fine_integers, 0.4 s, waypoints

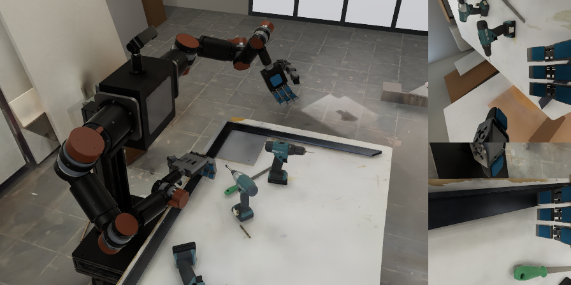R 237 -60 38, 0 1 -100, -71 -70 0, 84, tips -100 -51 144, -127 -152 145, -100 -170 142, -71 -184 139. L 582 438 302, 65 -75 -6, -9 0 -100, 57, tips -101 59 139, -110 132 141, -82 147 139, -50 155 133. Camera 871 -1475 1294, -28 78 -56, 94 34 0
23692,-5964,3759,-28960,12058,102,8378,-10000,-5060,14427,-12725,-15158,14490,-10035,-16954,14211,-7123,-18391,13938,58200,43825,30181,-7691,18615,-18020,5721,-10122,5940,13889,-10987,13225,14148,-8163,14654,13949,-5046,15465,13315

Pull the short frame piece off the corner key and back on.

23694,-5953,3765,-28975,12063,91,8734,-9998,-5090,14415,-12706,-15132,14493,-10014,-16924,14212,-7117,-18381,13938,57745,43769,20056,-6577,22934,-14659,5819,-10114,6007,13855,-10947,13162,14131,-8135,14605,13935,-5023,15422,13297
